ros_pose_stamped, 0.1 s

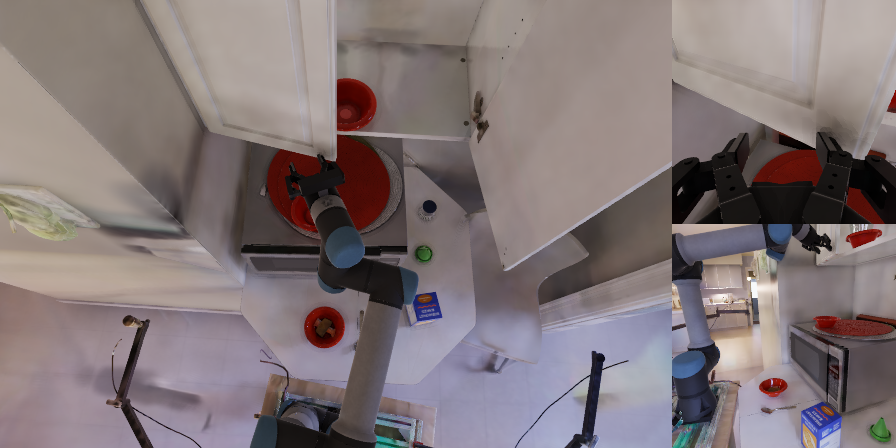R 619 218 712, 81 48 -34, 51 -86 0, 60. Camera 140 55 1596, 36 7 -93, 19 -98 0
pose: {position: {x: 0.6193, y: 0.2184, z: 0.7119}, orientation: {x: -0.790, y: -0.216, z: -0.553, w: 0.153}}
gripper: {position: 0.0595}

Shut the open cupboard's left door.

pose: {position: {x: 0.6314, y: 0.2166, z: 0.7128}, orientation: {x: -0.788, y: -0.223, z: -0.552, w: 0.156}}
gripper: {position: 0.0600}
